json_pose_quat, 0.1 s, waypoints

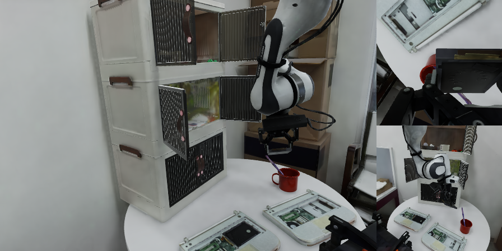R 529 -208 241, 6 -24 -97, 70 70 -13, 74. Camera 18 501 580, 82 -50 -26, -53 -84 -6
{"arm": {"position": [0.529, -0.208, 0.241], "rotation": [0.073, 0.371, 0.920, -0.100], "gripper": 0.074}}

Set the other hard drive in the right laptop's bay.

{"arm": {"position": [0.509, -0.233, 0.203], "rotation": [0.100, 0.455, 0.875, -0.132], "gripper": 0.034}}
